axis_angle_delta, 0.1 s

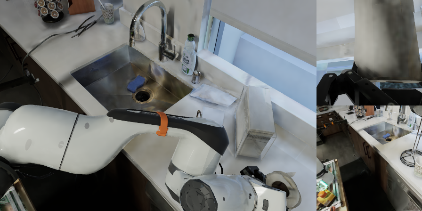R 668 -503 274, 74 -25 -63, 34 94 2, 81. Camera 259 -501 932, 42 50 -76, 76 -65 0

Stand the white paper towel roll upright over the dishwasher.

position: -0.2 -0.8 -1.0; rotation: -0.95 -0.31 -0.07 1.5; gripper: 4.2
